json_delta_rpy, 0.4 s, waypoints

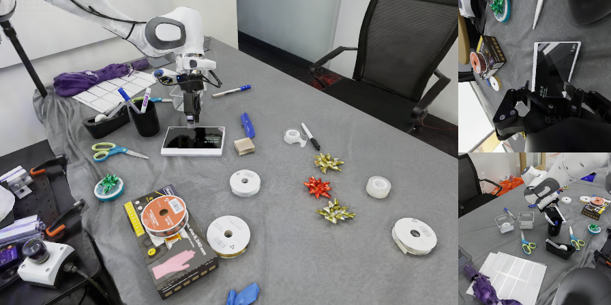R 576 -34 58, -33 -42 -85, 51 67 -53, 88. Camera 270 -721 611, 39 63 -67, 82 -57 -6

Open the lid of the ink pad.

{"arm": {"position": {"x": 7.1, "y": 19.2, "z": -0.8}, "rotation": {"roll": 0.1, "pitch": -0.1, "yaw": -2.1}}}
